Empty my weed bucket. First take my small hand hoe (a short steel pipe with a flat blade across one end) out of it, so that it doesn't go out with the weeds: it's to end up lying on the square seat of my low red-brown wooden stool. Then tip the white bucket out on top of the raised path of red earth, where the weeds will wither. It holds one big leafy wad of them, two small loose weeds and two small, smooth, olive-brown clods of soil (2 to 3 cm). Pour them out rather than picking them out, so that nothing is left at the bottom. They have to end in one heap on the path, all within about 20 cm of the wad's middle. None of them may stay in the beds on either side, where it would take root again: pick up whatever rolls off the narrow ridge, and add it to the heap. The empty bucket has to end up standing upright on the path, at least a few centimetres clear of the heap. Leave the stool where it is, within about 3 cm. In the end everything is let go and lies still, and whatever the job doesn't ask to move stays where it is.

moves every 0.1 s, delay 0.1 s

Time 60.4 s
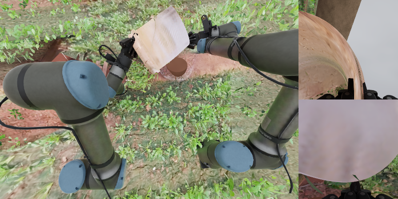C568 R539648408404528500500501600000 L479606382544469584463408485011

R498493500 L497502500
R498493500 L497502500
R498493500 L497501500500500499490
R498493500 L498501500
R498494500 L498501500
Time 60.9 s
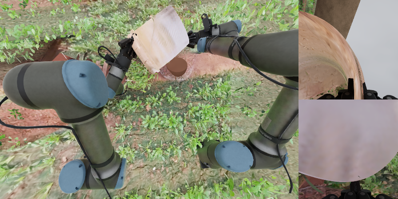C568 R539646408404528500500500600000 L478606382544468584461409485011

R498494500 L498502501
R498494500 L498502500500499499490
R498494500 L498502500
R498494500 L498502500
R498494500 L498502500500500499490
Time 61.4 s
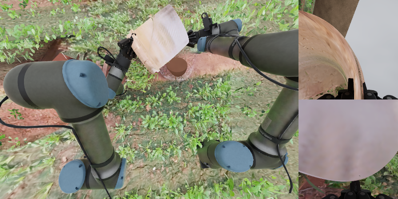C568 R539645408404528500500500600000 L477606382543467584460410484011

R498494500 L497502500
R498494500 L498502500
R498494500 L498502501
R499494500 L498502501499500499490
R499495500 L499502501
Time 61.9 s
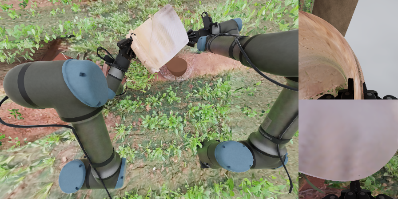C568 R538644408404528500500501600000 L476605381542466584460410484011

R499496500 L500502500
R499497500 L500502500
R499497500 L500502500
R499497500
R499498500 L500502500
R499498500 L500502500
R499498500
R499498500
R499498500
R500497501 L502501500500499500490
R502495503 L504500500
R505493506 L509499500501497499490
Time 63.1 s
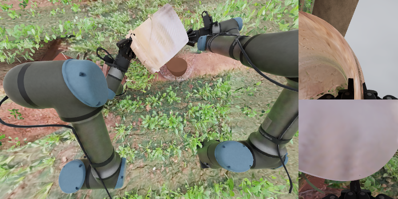C568 R538643408404528500500500600000 L476605381541466584459410484011

R508491509 L511499499501495498490
R506492507 L510499499501496498490
R506493507 L509499499500496498490
R507494508499500501500 L510499499500496498490
R506495508 L509500499500496499490
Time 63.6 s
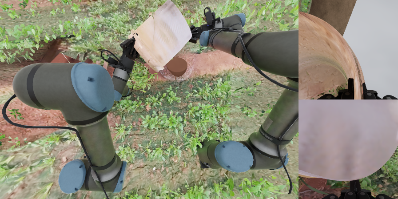C568 R541639411404528500500500600000 L480604381535463586458412480011

R504499507 L507504498501496499490
R503502507 L507507497501496498490
R503504508 L508511496502495498490
R502507507 L507513495501495498490
R502508506 L506514495502495498490
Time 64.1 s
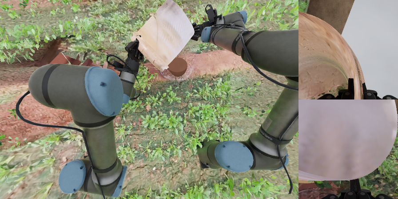C568 R543639415404527500500500600000 L483607379528461588457413475010

R502508506 L506515495501495497490
R501505505 L504513494502495497490
R499504504 L502512493502495497490
R497497502 L498509492503496496490
R495493500 L494507492504498495490
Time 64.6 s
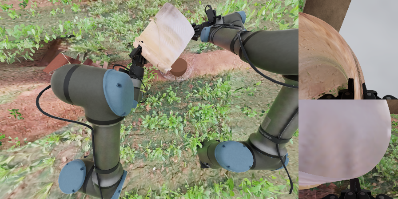C568 R543640417404527500500500600000 L485612376519457588455416469010

R494488497 L492504491504499495490
R494486497 L492501491504499495490
R496490497 L494500494503499497490
R496490497 L494499495502499497490
R497488496 L494497496502500497490
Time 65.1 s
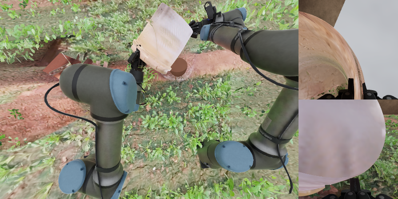C568 R541635417404527500500501600000 L482613372514451586450421464010

R496487496 L494497496502500497490
R497487496 L494497496503500497490
R497487496 L495497495503500497490
R497488496 L495497496502500497490
R496488496 L495497496502500497490
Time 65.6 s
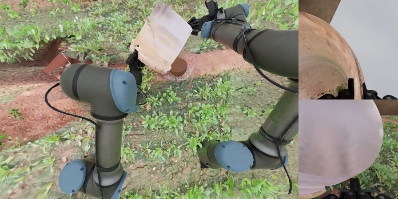C568 R540630415404527500500500600000 L480612370512448584447425461010

R496488495 L494497496502500497490
R496488496 L495496496502500497490
R497488496 L495497496502500497490
R496487496 L495497496502499497490
R497487496 L495497495503499497490
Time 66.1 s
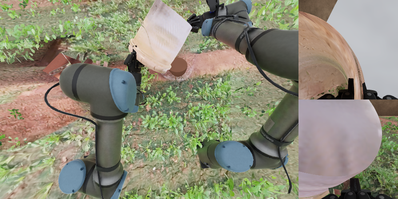C568 R538623414404527500500501600000 L478610368510444582443429458010

R497488496 L495497496502500498490
R497488496 L495497496502500497490
R496487496 L495497496502500497490
R496487496 L495495497502500497490
R496487496 L495493497502500498490
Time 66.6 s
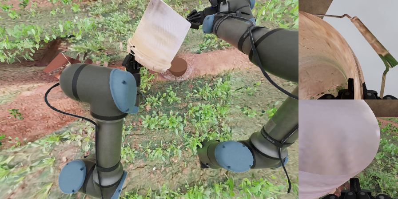C568 R536617412404527500500500600000 L476608366507441580441433456011

R495486496 L495492498502500498490
R495486497 L495492497
R493478496 L491487497503501497490
R490470494 L489482496503501496490
R489466493 L487479495504501496490
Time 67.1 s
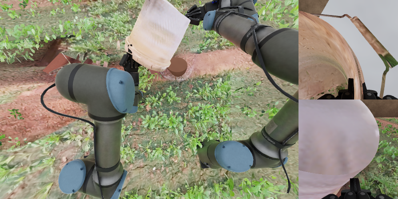C568 R534609410404527500500501600000 L473604365505438578438437454011

R490468493 L488480494503501496490
R492477495 L491485496502501497490
R495483497 L494489497
R497493499 L497495499
R499497499 L499498500
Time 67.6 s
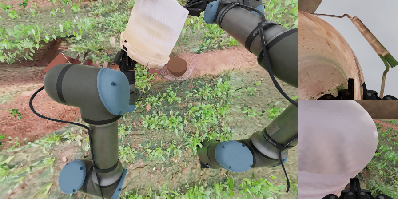C568 R531598408404527500500501600000 L469597363503435576434441452011

hold
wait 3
R500502500 L500495501499500502490
R500504500 L500491501498500503490
R500505500 L501486501496500505490
R500507500 L501485501495500506490
